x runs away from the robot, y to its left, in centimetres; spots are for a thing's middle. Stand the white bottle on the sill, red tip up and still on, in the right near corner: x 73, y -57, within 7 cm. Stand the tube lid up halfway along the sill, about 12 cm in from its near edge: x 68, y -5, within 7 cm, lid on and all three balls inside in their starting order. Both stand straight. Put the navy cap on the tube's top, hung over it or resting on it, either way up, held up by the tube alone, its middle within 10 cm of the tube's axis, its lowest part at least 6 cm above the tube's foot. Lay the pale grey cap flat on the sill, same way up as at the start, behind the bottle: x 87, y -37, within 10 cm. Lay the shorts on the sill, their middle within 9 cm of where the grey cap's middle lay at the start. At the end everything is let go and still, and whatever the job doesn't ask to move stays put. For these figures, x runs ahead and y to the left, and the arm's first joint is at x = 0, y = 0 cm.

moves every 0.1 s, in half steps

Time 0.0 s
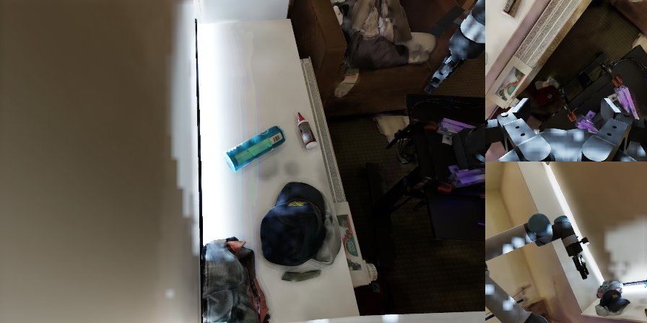C564 R629660388501600499572500569085

R491502502
R468508510497506500500
R435520518494512500500
R402536526490520498500
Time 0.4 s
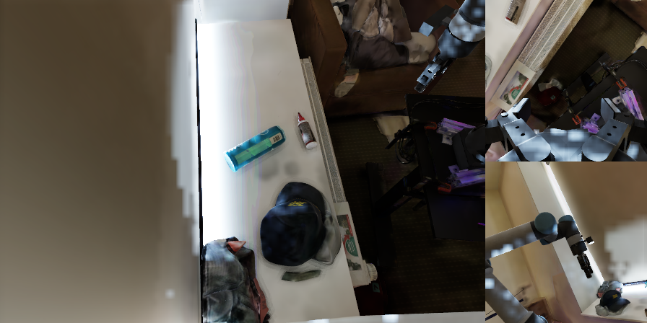C564 R622662390501600497575501566085

R375554534489522497500
R355576539488526495500
R344598538486530494500
R340620534485532492500
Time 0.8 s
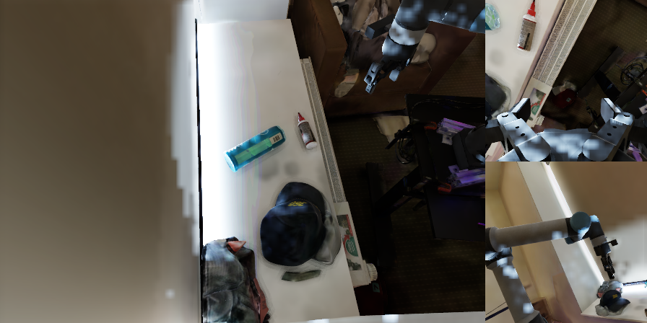C564 R595676397503599489586503552085

R343640528485532492500
R354654523485532492500
R372660516486530491500
R393656510486526491500
